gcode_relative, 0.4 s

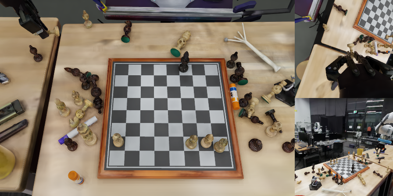R 375 -396 145, 8 27 -96, 92 35 18, 21. Camera 862 -104 693, -45 0 -89, 0 100 -1

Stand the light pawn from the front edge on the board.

G91 G1 X50.7 Y41.6 Z40.6 A-12.2 B-5.1 C0.1 S0.0
